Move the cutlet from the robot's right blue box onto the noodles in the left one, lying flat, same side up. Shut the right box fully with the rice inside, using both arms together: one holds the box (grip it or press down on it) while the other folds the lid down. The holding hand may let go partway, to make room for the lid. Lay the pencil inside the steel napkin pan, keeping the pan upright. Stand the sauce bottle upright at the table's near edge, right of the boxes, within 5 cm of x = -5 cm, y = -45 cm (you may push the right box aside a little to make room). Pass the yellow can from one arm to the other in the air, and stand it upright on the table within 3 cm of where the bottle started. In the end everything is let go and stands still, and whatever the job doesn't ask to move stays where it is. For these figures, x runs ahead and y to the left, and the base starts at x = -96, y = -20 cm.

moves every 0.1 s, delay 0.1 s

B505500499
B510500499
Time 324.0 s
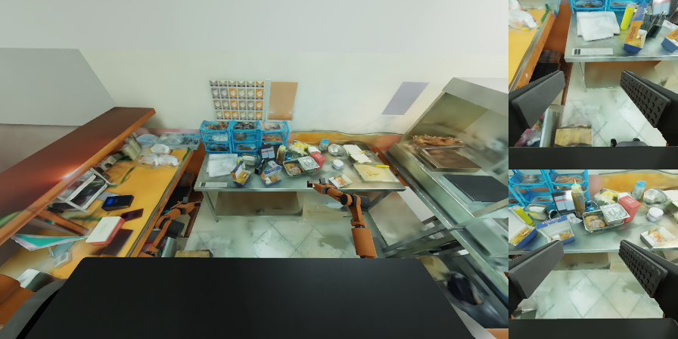C546 R595683398500563578600502499073e599647258 L400704376501568573600501498072e393650237 E500547

B515500499
B519500498
B520500498
B520500498
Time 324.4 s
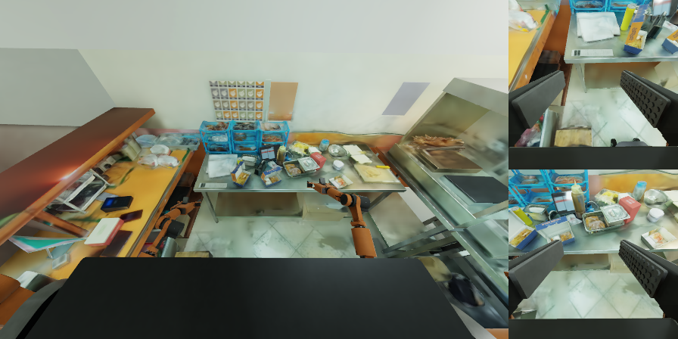C546 R602682400498563578600502501073e609646259 L408703372499568573600501501072e404649234 E500547

B520500498
B520500498
B520500498
B520500498
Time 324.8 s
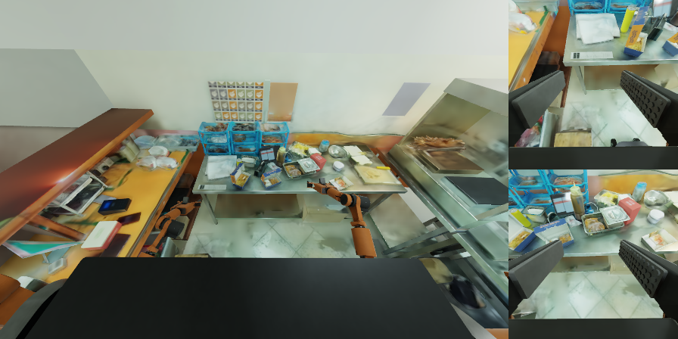C547 R599687394500563578600502498073e602651253 L404708373501568573600501498072e396654234 E500547

B520500498
B521500498
B521500498
B521500498
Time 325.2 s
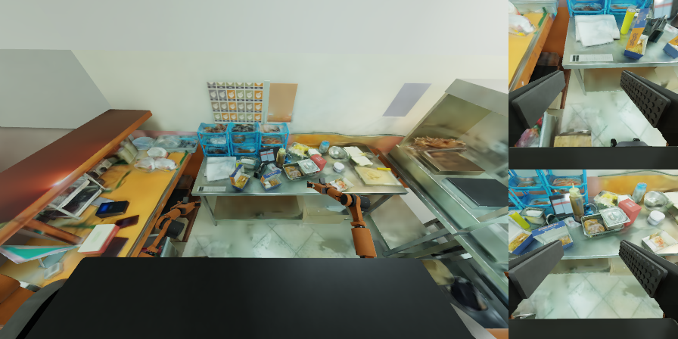C547 R598685396500563578600502498073e601649255 L403706375501568573600501498072e395652236 E500547

B520500498
B520499498
B520499498
B520499498
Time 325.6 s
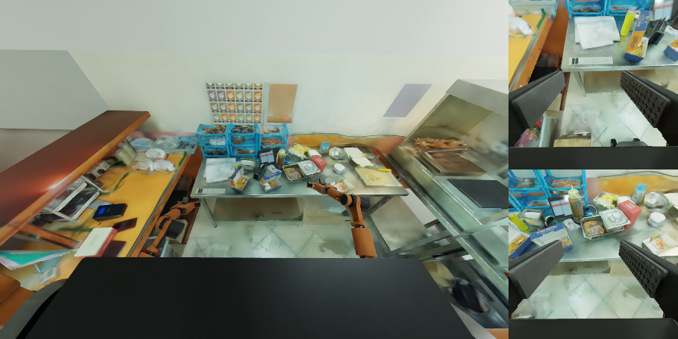C546 R598682398499563578600502499073e603647258 L404703375501568573600501499072e397649236 E500547

B520499498
B520499498
B520499498
B520499498
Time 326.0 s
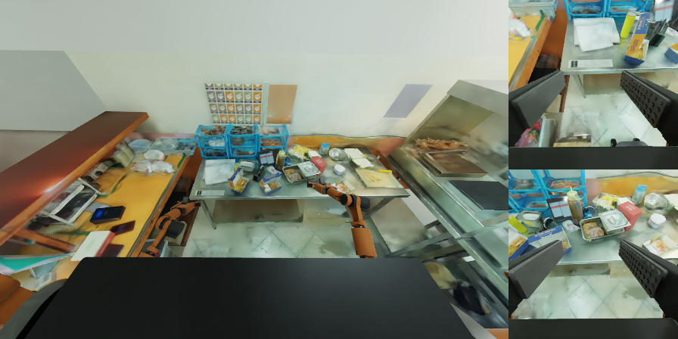C547 R597684398500563578600502498073e601648257 L402705377501568573600501497072e394651238 E500547

B521499498
B521499498
B521499497
B521499498
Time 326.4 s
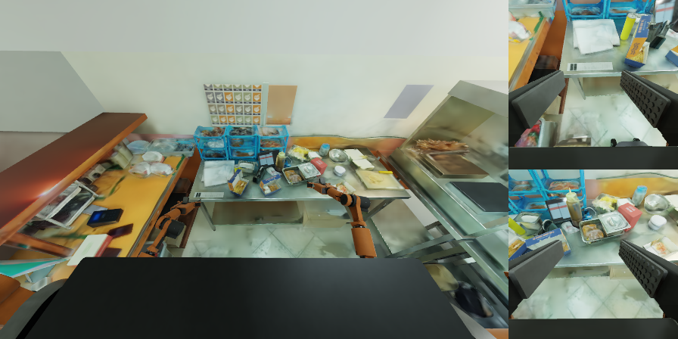C546 R597687395500563578600502498073e600651254 L402707373501568573600501498072e394654235 E500547

B520499498
B520499498
B520499498
B520499497
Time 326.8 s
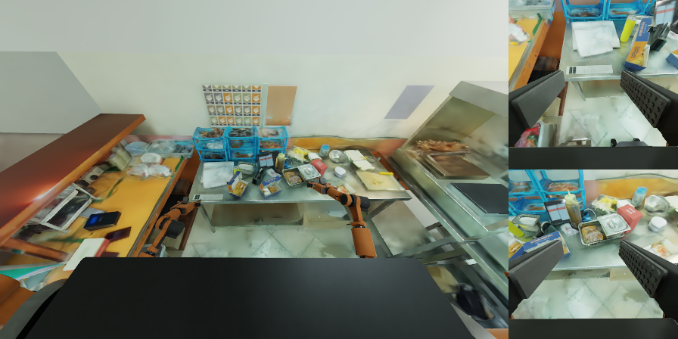C547 R598687395499563578600502499073e603651255 L403708372500568573600501499072e397654233 E500547

B520500498
B520500498
B520499498
B520499498
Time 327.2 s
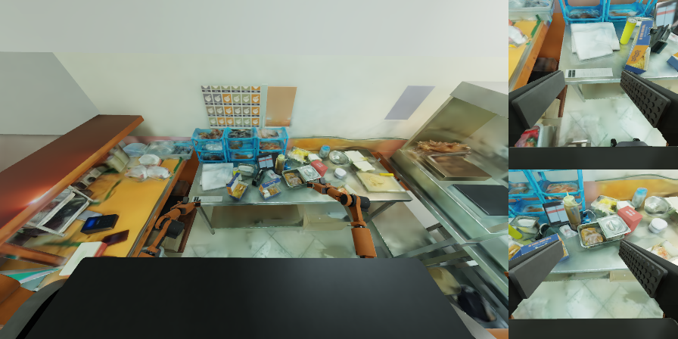C547 R596686397500563578600502498073e600651256 L401707375501568573600501498072e394653237 E500547

B521499497
B521499497
B521499498
B520499498
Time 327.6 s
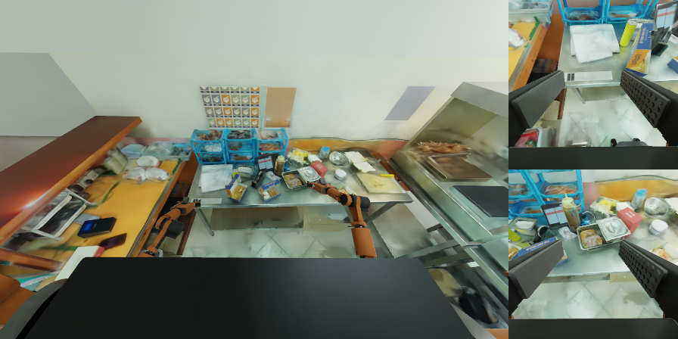C547 R598687396500563578600502498073e602651255 L403708374501568573600501498072e396654236 E500547

B520499498
B520499498
B520499498
B520499498
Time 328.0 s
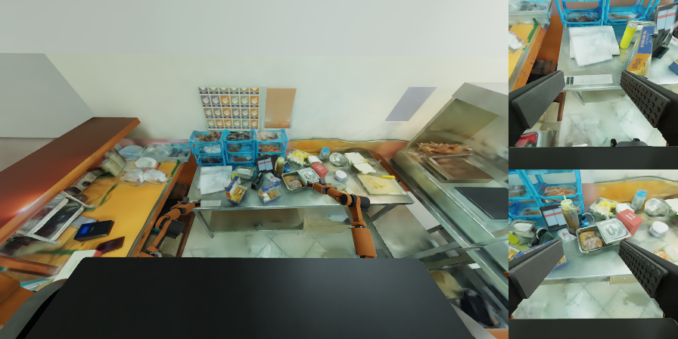C546 R595685400500563578600502498073e598649259 L400705378501568573600501498072e392652240 E500547

B520499498
B520499498
B521499498
B521500498
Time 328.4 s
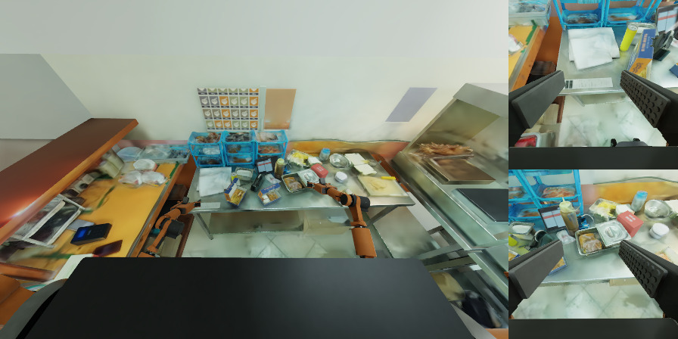C547 R599685398500563578600502499073e603649258 L404705375501568573600501498072e397652237 E500547

B521500498
B521499497
B520499498
B520499498
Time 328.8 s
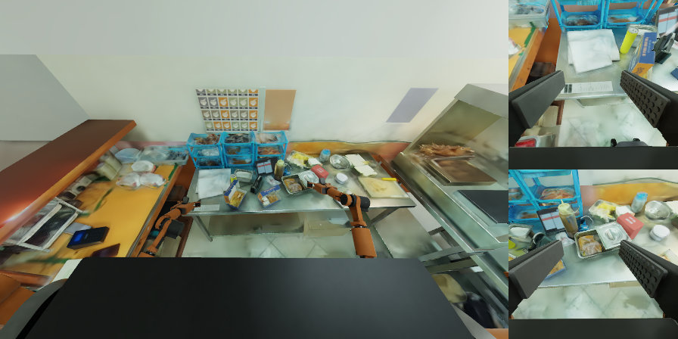C547 R596689395500563578600502498073e600653255 L401710373501568573600501498072e394656235 E500547

B520499498
B520499498
B520499498
B520499498
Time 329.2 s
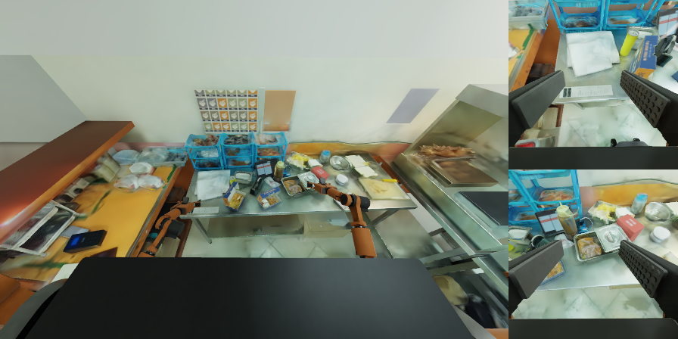C547 R602682394501563578600502497073e604646254 L407703375502568573600501497072e397649237 E500547

B520499498
B520499498
B521499498
B521499497
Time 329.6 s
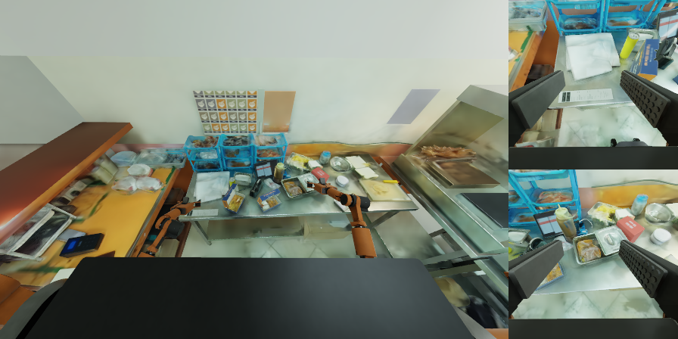C547 R598685395500563578600502498073e600649254 L403706374502568573600501497072e394652236 E500547

B521499497
B520499498
B520499498
B520499498
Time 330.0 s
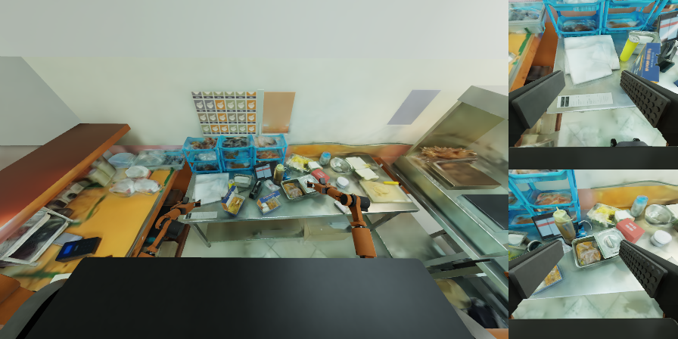C548 R594688395500563578600502499073e598652255 L399709373501568573600501498072e392655234 E500547

B520499498
B520500498
B521500498
B521500498
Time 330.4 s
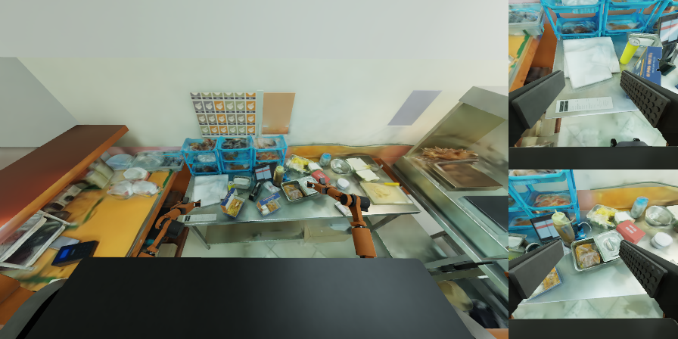C546 R603687397499563578600502500073e608651257 L408708373500568573600501499072e402654234 E500547

B521499498
B520499498
B520499498
B520499497
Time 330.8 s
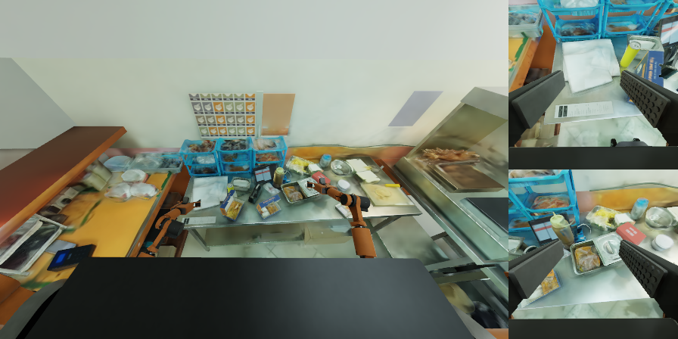C547 R597686397500563578600502498073e600651256 L402707375501568573600501498072e394653237 E500547

B520499498
B520499498
B520499498
B520499498
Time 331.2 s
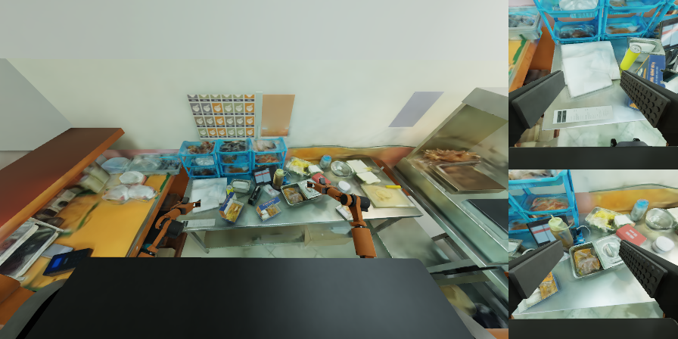C546 R599686398499563578600502499073e604650258 L404706375501568573600501498072e398653237 E500547

B521499498
B521499497
B521499498
B521499498
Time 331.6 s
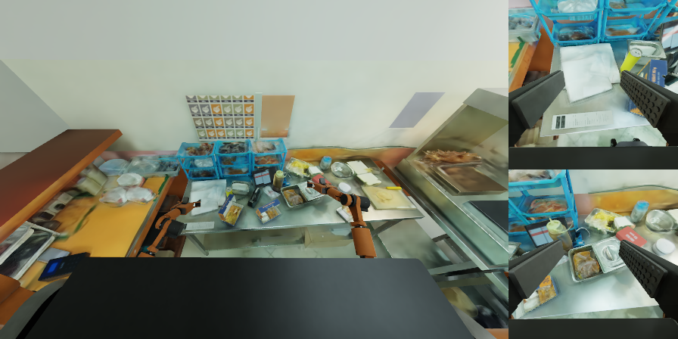C547 R593686399500563578600502498073e596650258 L398707377501568573600501498072e390653239 E500547

B520499498
B520499498
B520499498
B520499498
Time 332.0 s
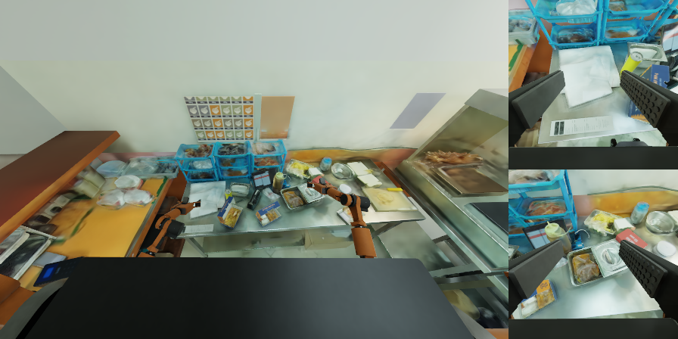C546 R596684399501563578600502497073e598648258 L401705379502568573600501497072e392651241 E500547

B520499498
B520499498
B520499498
B520500497
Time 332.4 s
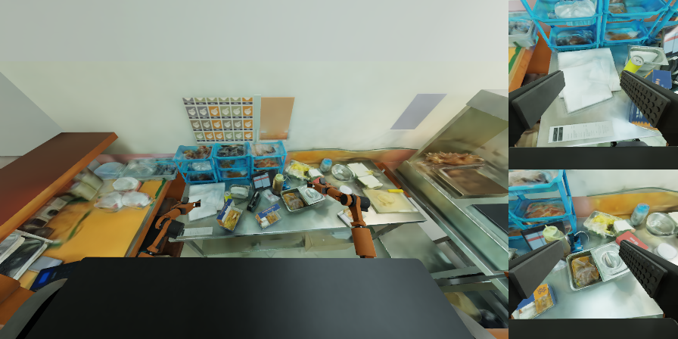C547 R603687393499563578600502499073e607651253 L408708370501568573600501499072e401654232 E500547

B521500497
B521500498
B521499498
B520499498
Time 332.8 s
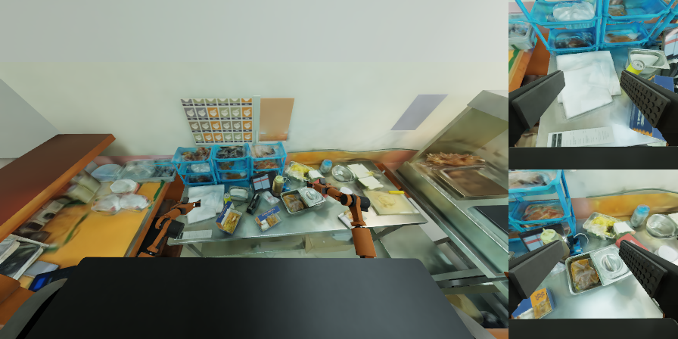C546 R599684398500563578600502498073e602648257 L404705376501568573600501498072e396651238 E500547

B520499498
B520499498
B520499498
B520499498
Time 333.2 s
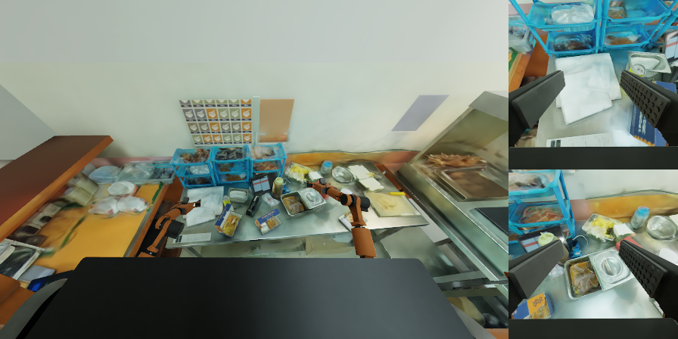C547 R600685397499563578600502499073e604649256 L405706374501568573600501499072e398652235 E500547

B521499498
B521499498
B521499498
B520499498
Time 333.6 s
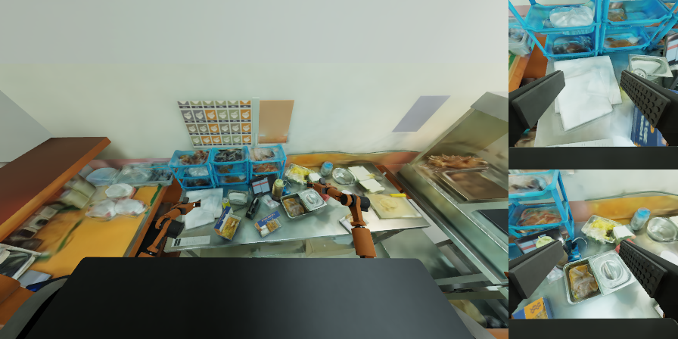C546 R601680399499563578600502499073e606644259 L407701375500568573600501499072e400647237 E500547

B520499498
B520499498
B520499498
B521499498
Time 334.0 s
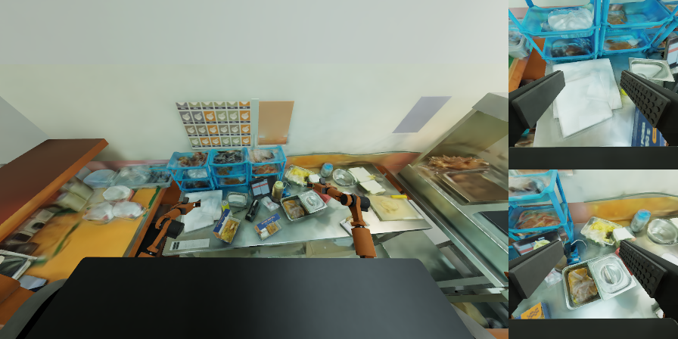C547 R595684398500563578600502498073e599648257 L400705375501568573600501498072e393651237 E500547

B521499498
B521499497
B520499498
B520500498
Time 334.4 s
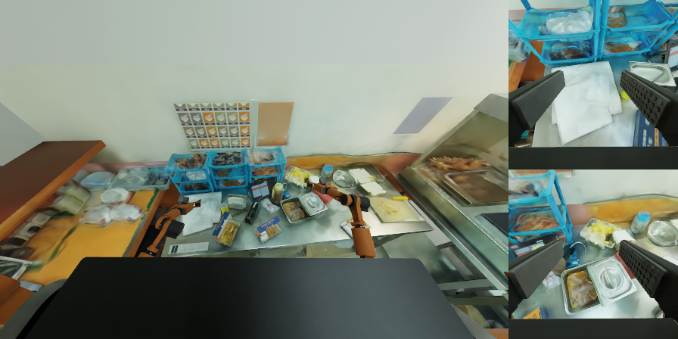C547 R599687399500563578600502499073e603651258 L404708376501568573600501498072e397654238 E500547

B520500498
B520500498
B520499498
B521499498
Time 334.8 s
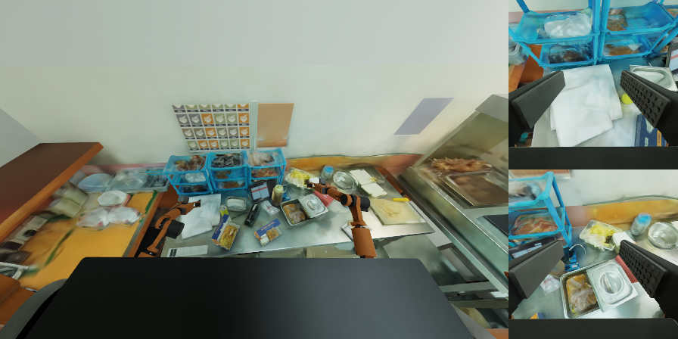C547 R597685394501563578600502497073e600649253 L402706374502568573600501497072e393652235 E500547

B521499498
B521499497
B521499498
B520499498
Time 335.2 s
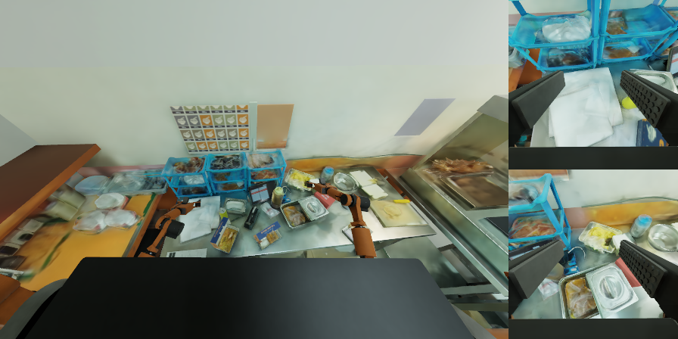C546 R599685396500563578600502498073e602649255 L404705375501568573600501497072e395652236 E500547

B520499498
B520499498
B520499498
B520499498
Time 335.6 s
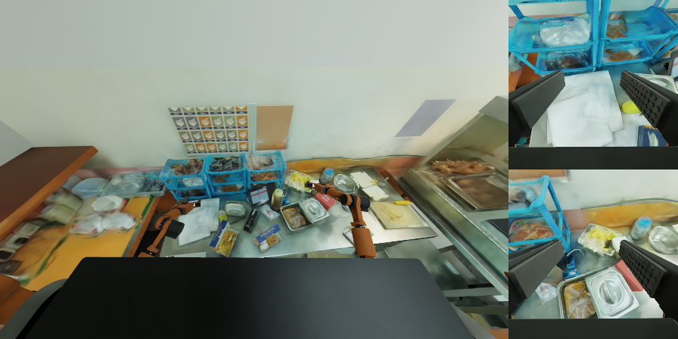C546 R594683398500563578600502498073e597647258 L399703377501568573600501498072e391650239 E500547

B520499498
B516500498
B511500499
B506500499
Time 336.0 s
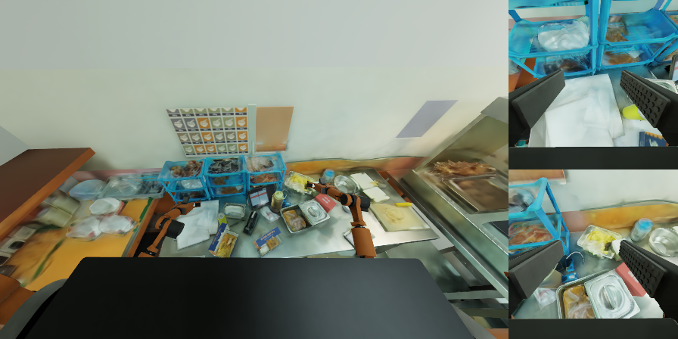C546 R601685399500563578600502498073e605649258 L406706377501568573600501498072e399652238 E500547

hold
hold
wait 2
R491504490499498500500
R483509480499496500500
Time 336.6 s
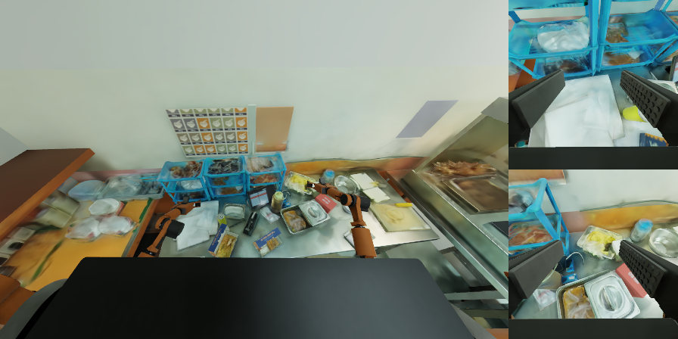C546 R601685399500563578600502499073e605650257 L406706377501568573600501498072e399652238 E500547

R473515467498493499500
R466517460498491499500
R463520457498491499500
R463521455497491499500
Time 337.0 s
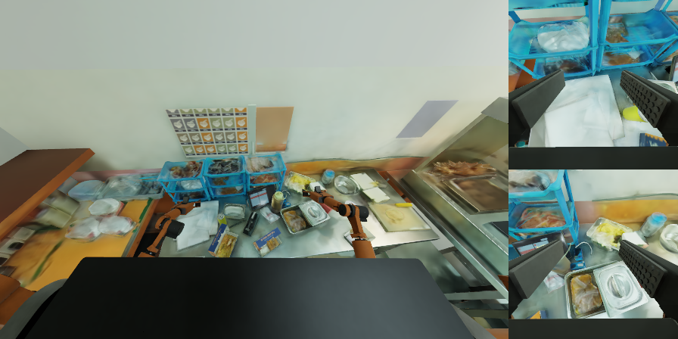C546 R589691385492565576600501509073e605651246 L406706377501568573600501498072e399652238 E500547

R464519457497490499500
R462519456498490499500
R462520455498491499500
R463520455497491499500
